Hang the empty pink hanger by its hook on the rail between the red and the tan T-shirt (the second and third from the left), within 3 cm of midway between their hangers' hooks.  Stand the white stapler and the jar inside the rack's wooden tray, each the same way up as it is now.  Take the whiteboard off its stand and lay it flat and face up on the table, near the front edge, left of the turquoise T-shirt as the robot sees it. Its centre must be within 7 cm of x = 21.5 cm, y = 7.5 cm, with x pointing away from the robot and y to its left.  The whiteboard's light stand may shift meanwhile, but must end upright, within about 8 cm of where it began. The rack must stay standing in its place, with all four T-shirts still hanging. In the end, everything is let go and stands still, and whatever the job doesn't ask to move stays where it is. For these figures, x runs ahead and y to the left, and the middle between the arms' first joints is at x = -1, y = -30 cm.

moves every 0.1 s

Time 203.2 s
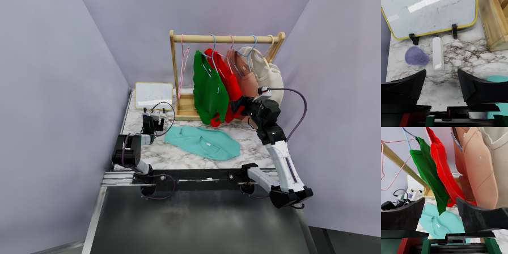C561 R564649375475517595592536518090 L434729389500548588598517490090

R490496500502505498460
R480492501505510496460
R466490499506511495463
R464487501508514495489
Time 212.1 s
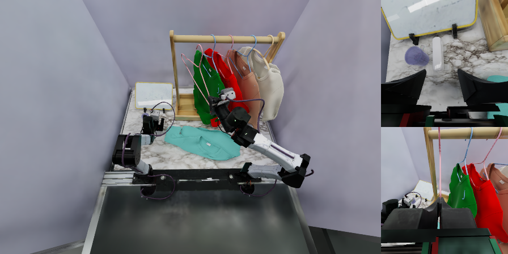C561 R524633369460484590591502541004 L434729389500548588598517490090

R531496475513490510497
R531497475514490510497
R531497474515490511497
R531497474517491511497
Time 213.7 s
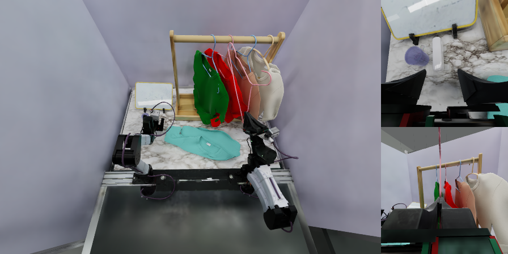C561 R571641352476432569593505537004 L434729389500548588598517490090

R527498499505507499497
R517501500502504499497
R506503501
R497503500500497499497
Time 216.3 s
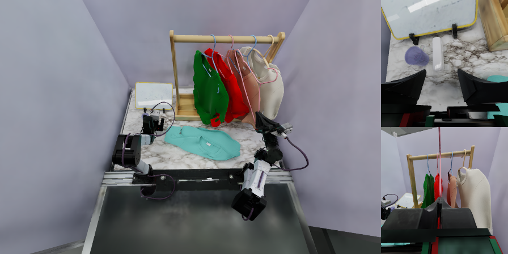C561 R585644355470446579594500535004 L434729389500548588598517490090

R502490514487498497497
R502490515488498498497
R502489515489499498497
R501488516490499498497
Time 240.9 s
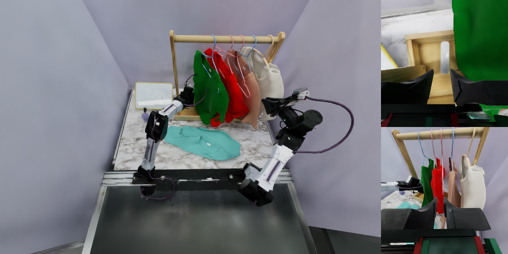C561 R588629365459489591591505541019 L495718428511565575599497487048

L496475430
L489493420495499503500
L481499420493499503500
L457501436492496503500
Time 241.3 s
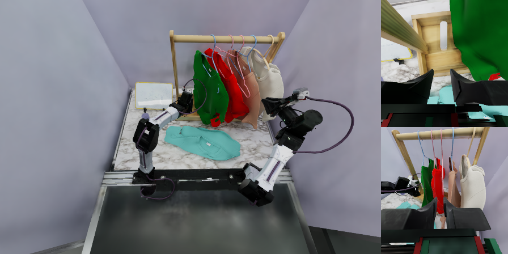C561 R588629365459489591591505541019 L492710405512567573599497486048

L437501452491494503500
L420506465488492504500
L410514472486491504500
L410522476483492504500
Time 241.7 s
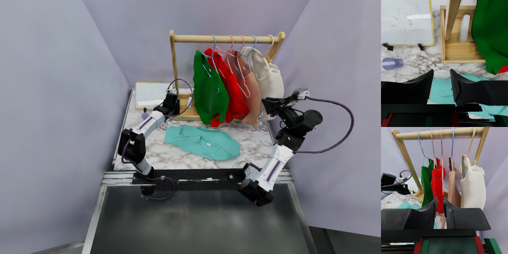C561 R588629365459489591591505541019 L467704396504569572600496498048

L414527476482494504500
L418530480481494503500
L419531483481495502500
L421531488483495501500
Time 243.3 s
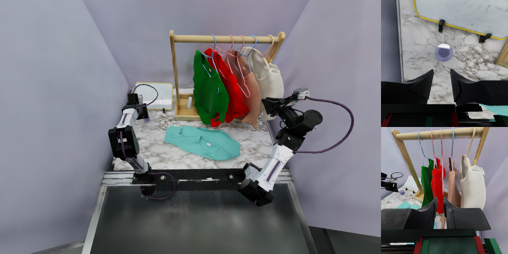C561 R588629365459489591591505541019 L415717391490584554598499520048

L502501501
L502501500
L502501499
L501501499
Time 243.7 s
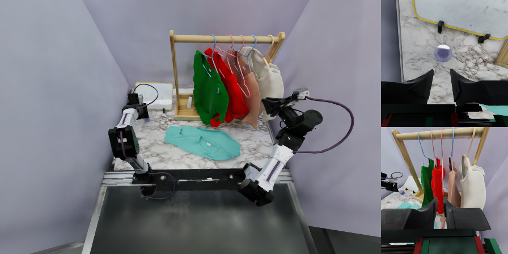C561 R588629365459489591591505541019 L416716392491584554598499519049

L500502499
L500502498
L500501498
L500501498
L500501499
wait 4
L500501498
hold
hold
L499505505500499500530
L499509511501499500530
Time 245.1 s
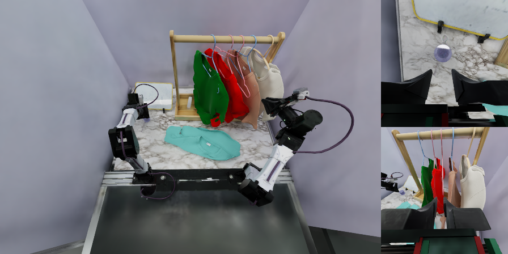C561 R588629365459489591591505541019 L416717392491584554598499519067

L498516517502499500521
L497519521
L496519524503500501500
L496519524504500501500
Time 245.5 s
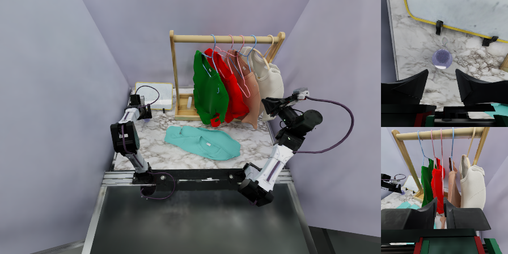C561 R588629365459489591591505541019 L415725396491585552598499519078

L496520523503500501500
L496519522502499501500
L497510518
L497501515503499501500
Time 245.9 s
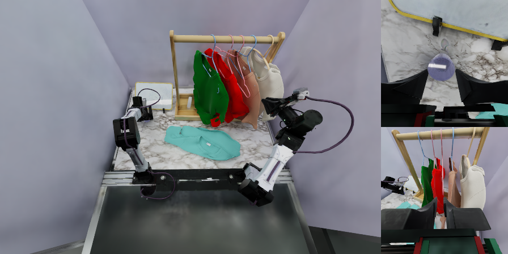C561 R588629365459489591591505541019 L415734398492587549598499518078

L497490514505499501500
L496486515506499501500
L496487514506499501500
L496487512505499501500
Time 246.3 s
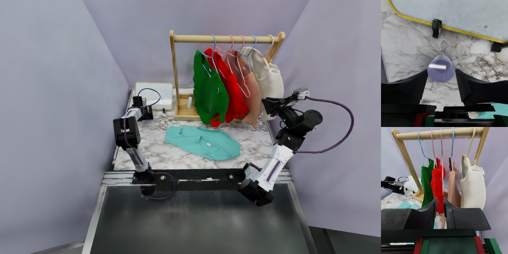C561 R588629365459489591591505541019 L415734399492586551598499518078

L497489510505499501500
L497493506503499501500
L498496502
L499498500
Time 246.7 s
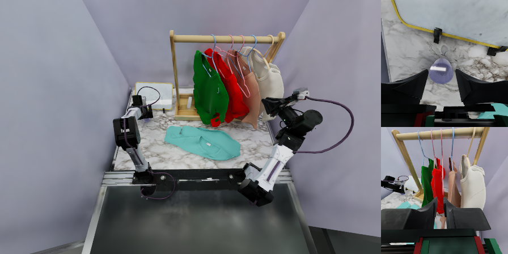C561 R588629365459489591591505541019 L414732402491584553598499518078

L499498500
L499498500
L499498500
L499498500
L499498500
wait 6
L500499500500500500460
L500499500500500500460
L500499500500500500471
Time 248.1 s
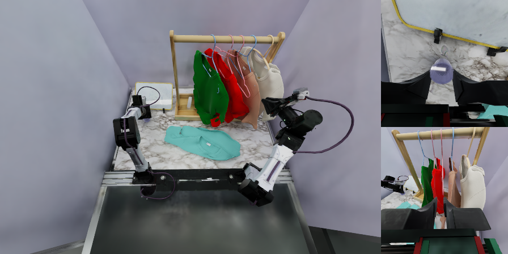C561 R588629365459489591591505541019 L414732402491584553598499519055

L500499500500500500484
L500499500500500500484
L500499500500500500484
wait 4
L505483490498500499490
L509465481495501499490
L524448476496506499490
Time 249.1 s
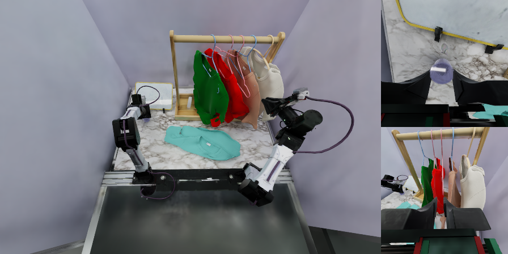C561 R588629365459489591591505541019 L415726400491585552598499519055

L538439475498511500490
L562454472498520500490
L579474470496527500490
L587493469494530500490
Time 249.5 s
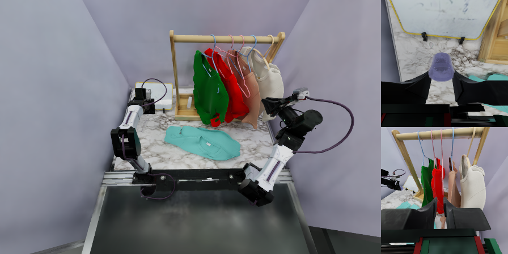C561 R588629365459489591591505541019 L432707396499581558600499502054

L588504469493530500490
L588509475493527500490
L588510480493523500490
L588512491494519501490
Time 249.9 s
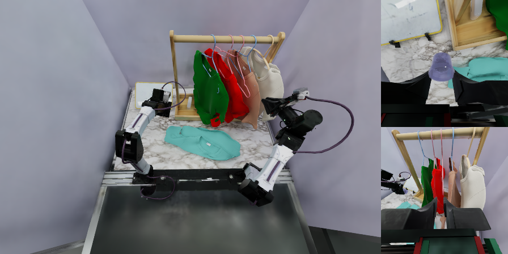C561 R588629365459489591591505541019 L460704390515582555597499474054

L588511503495515501490
L578518520495511501490
L566526528494508502490
L545531536493504503490
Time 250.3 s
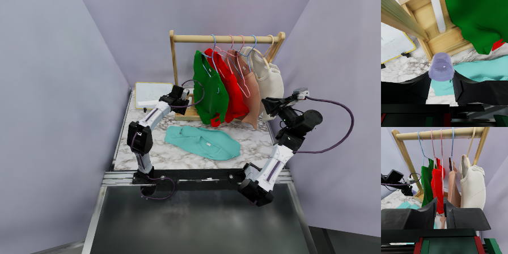C561 R588629365459489591591505541019 L486704398525582552592498460054

L531533540494502504490
L523532543495500503490
L520531544496500502490
L513527528496500502490
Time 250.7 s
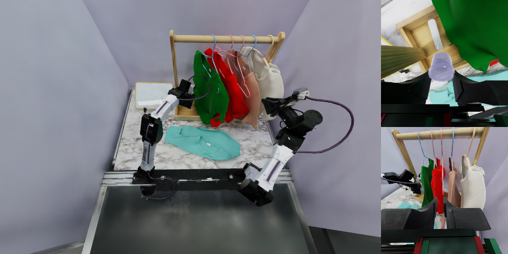C561 R588629365459489591591505541019 L495708414525581553591498459054

L504525512495500503490
L498522497494500503490
L497518496495500503490
L498517498496500502490
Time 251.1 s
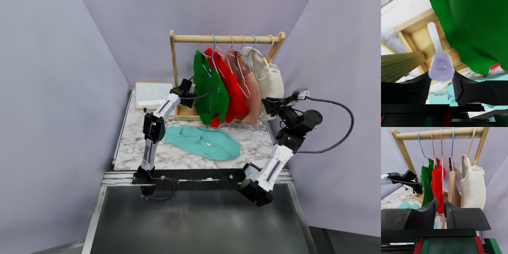C561 R588629365459489591591505541019 L496710415525582552591498459054

L498517498496500502490
L498516499497500502490
L499515499497500502490
L499511499
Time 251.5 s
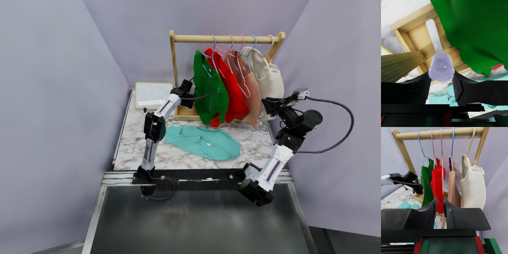C561 R588629365459489591591505541019 L496713415524584550591498459054

L499506499
hold
hold
hold
L494512491493499503490
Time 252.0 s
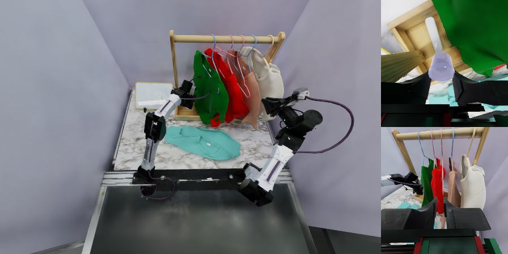C561 R588629365459489591591505541019 L495714414523584549591499460054

L488526482485498506490
L487534481482498507490
L489537484482497508490
L492531490486497506490
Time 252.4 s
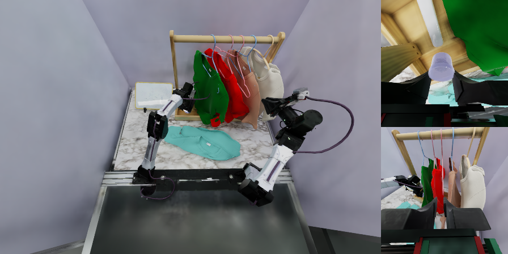C561 R588629365459489591591505541019 L493724411517592536592499460055

L496523495490498504490
L498515498494498502490
L499512500496498501490
L499507500
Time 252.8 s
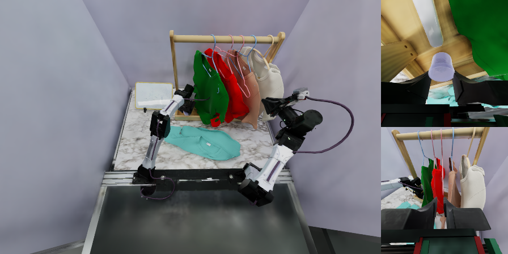C561 R588629365459489591591505541019 L493730410514594530592499461054

L499503501
hold
L498498500
L498498500
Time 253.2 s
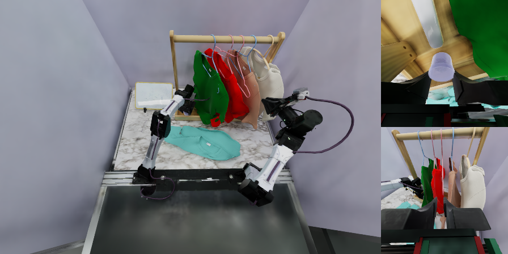C561 R588629365459489591591505541019 L493730410513594530592499462055

L498499500
hold
hold
hold
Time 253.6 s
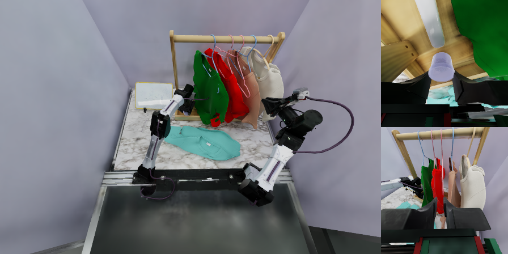C561 R588629365459489591591505541019 L492729410513595530593499463054

L501502499
L501501499
hold
hold
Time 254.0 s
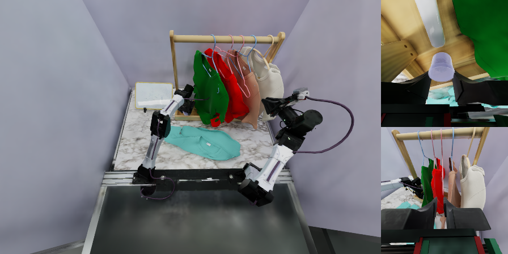C561 R588629365459489591591505541019 L492730410513595529593499463054

hold
hold
L501501500500501500517
L501502500500501500517
L501502500500501500515
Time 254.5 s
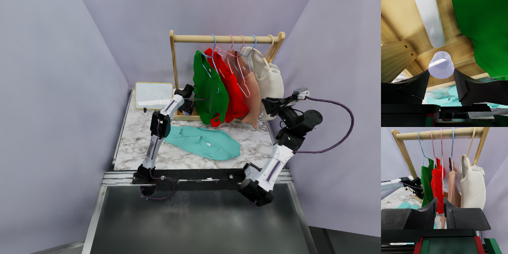C561 R588629365459489591591505541019 L492730410513595529593499463069

L500503500
L501503500
L501503500
L501502500
L500503500
L500502500
L500502500
L500502500
L500502500
L500502500
L500502500
L500502500
hold
L500502500
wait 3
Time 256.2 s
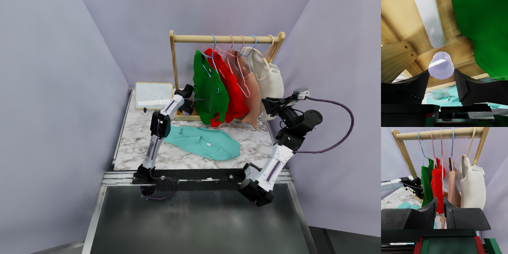C561 R588629365459489591591505541019 L492730410513595530593499463070

L499502499
L499502499
hold
hold
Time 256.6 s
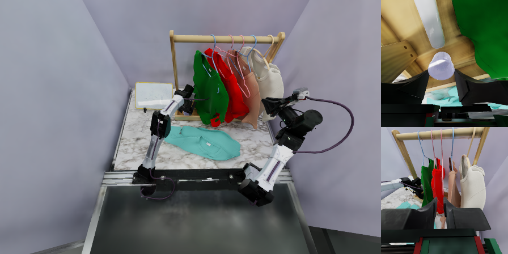C561 R588629365459489591591505541019 L492731410513595530593499463070

hold
L500483500508499497500
L501467502516499493500
L499450491519498492500
L498431481520499491500
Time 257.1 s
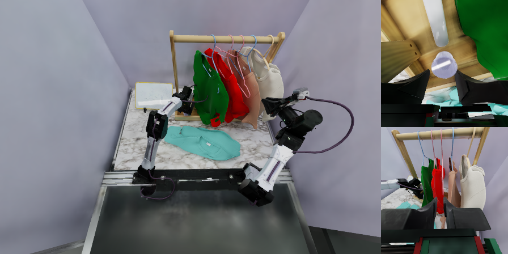C561 R588629365459489591591505541019 L490728409516590540593499464070

L504429462516499491500
L510433449513498490500
L495444451511490482500
L476452460511481473500
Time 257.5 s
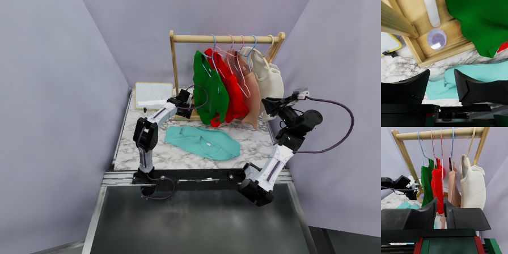C561 R588629365459489591591505541019 L489714392521586547594496465070

L447463479510471465500
L431468497510464459500
L427472516512458453500
L431477525513455448500
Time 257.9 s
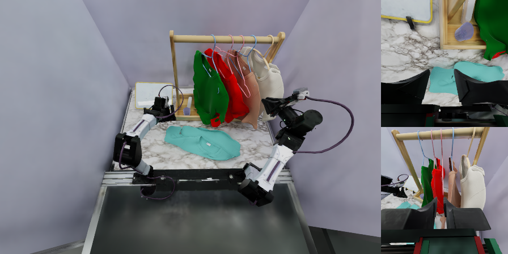C561 R588629365459489591591505541019 L462712386524576560594467504070

L440481540514453445500
L447482552515451442500
L451482561517450443500
L451487563517450444500
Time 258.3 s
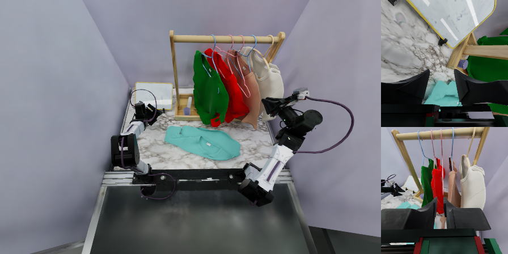C561 R588629365459489591591505541019 L441716396517561578555429543070

L462495556515458452500
L472498552514465460500
L487503542512475472500
L496508535509482481500
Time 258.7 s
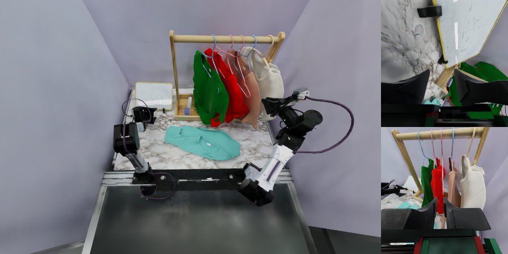C561 R588629365459489591591505541019 L433725408509553584511415552070

L499500525508489489500
L502490518508494494500
L502480514509496497500
L501478512508497498500
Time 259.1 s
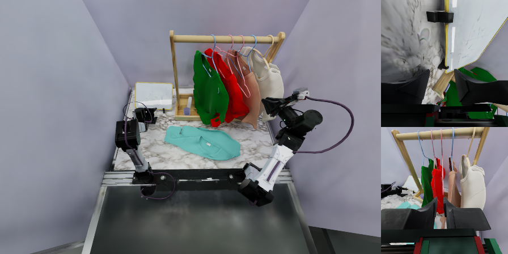C561 R588629365459489591591505541019 L432728411507552585502414552070

L502481510507498498500
L503483509506499499500
L503484508506500499500
L501487507504500500500
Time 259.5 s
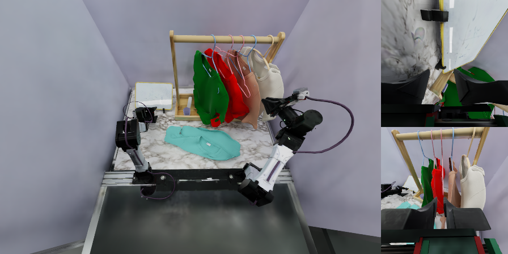C561 R588629365459489591591505541019 L433727412506549587500413549070

L500489505503500500500
L499491504
L499492504
L499493503
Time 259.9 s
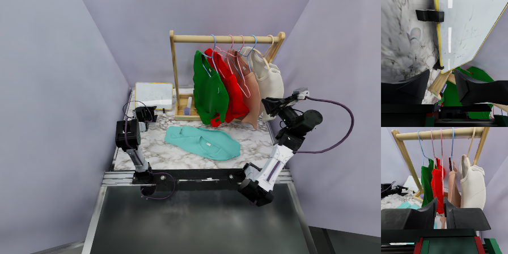C561 R588629365459489591591505541019 L433725413506548588500412548070

L500495501
L500497500
hold
hold
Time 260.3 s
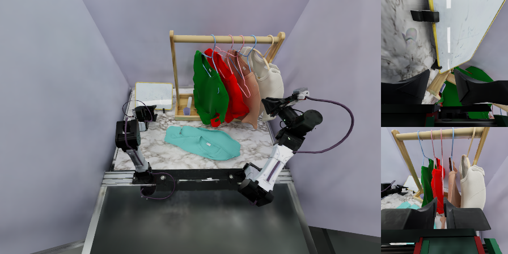C561 R588629365459489591591505541019 L433724413506546588500411546070

L500502499
L500502499
L500502499
L500503499
L500502499
L500502499
L500502499
L500502499
hold
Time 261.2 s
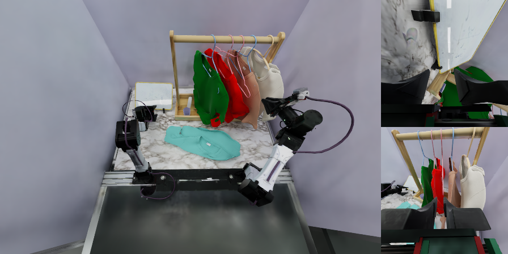C561 R588629365459489591591505541019 L433724413506547588500412547070

hold
hold
L500506506501499500518
L501511513502498500518
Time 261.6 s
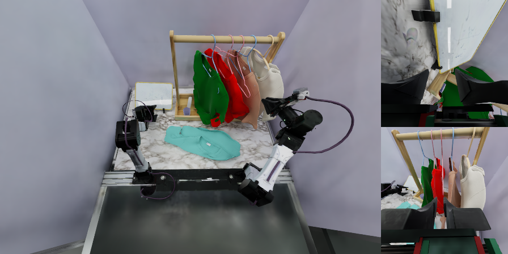C561 R588629365459489591591505541019 L433724414506547588500412547081

L503518517502498500513
L505527519500498500500
L505527519498498499500
L503520521
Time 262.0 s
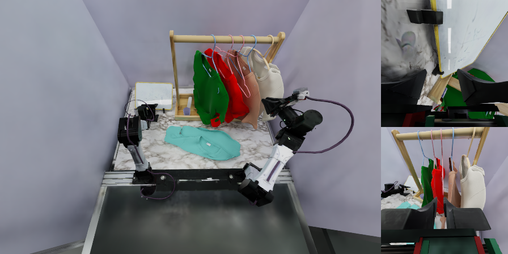C561 R588629365459489591591505541019 L434728419506546588501411546088

L501515523498498499500
L502516522497499499500
L502514522497499499500
L503514522498499499500
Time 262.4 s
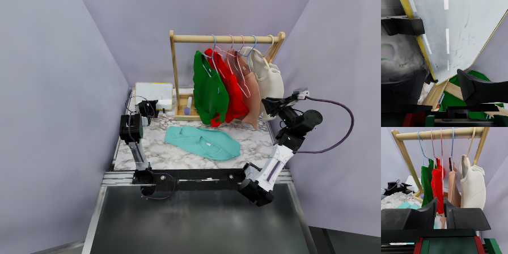C561 R588629365459489591591505541019 L434727428505544590502410544088

L503516513497499499500
L503519505496499498500
L502520498495499498500
L501519497495499498500
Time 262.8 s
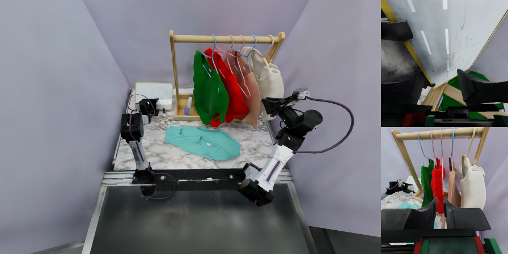C561 R588629365459489591591505541019 L434727430505544590502410544088

L501518498496499498500
L501518498496499498500
L501516498497499499500
L501512498497499499500
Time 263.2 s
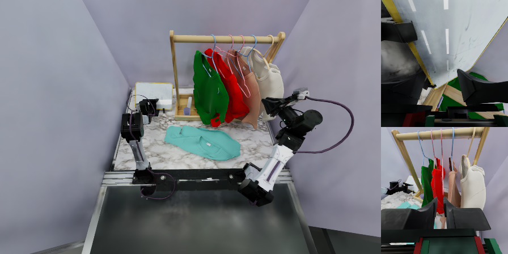C561 R588629365459489591591505541019 L434728431505544590500410544088

L501513497497499500500
L501512496497500500500
L501512496497500501500
L501512495496500501500
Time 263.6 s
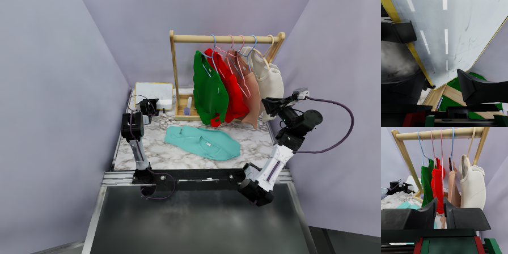C561 R588629365459489591591505541019 L434728431505543590499410543087

L501512495496500501500
L500512495496500501500
L500512495496500501500
L500512495496500500500
L500511499494500500500
L500509504493499500500
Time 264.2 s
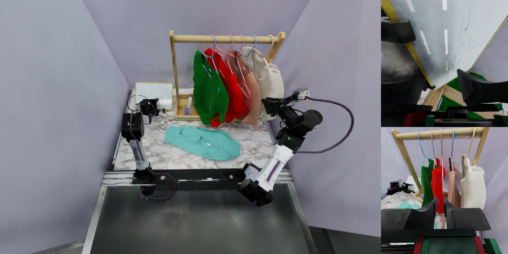C561 R588629365459489591591505541019 L434728432505543590499410543087

L500506509493499500500
L500502511494499501500
L500499510495500501500
L500496510496500501500
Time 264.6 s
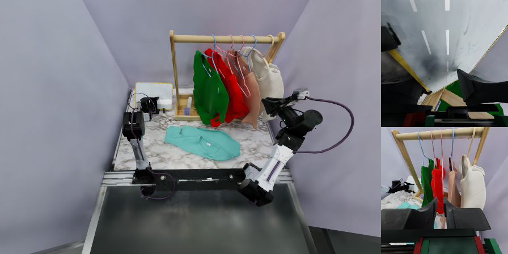C561 R588629365459489591591505541019 L435728436504546588499412547087

L499491511
L499487513
L499480513502500501500
L498473513505500501500
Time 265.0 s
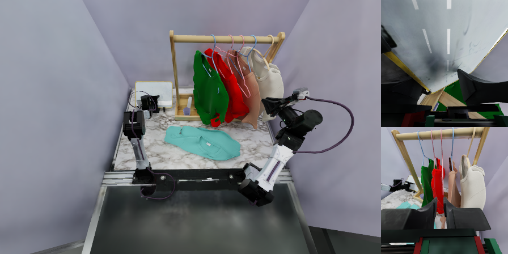C561 R588629365459489591591505541019 L435728439504550587499413550089

L498474510506500501500
L498474509506500501500
L498475508506500501500
L498475508507500501500
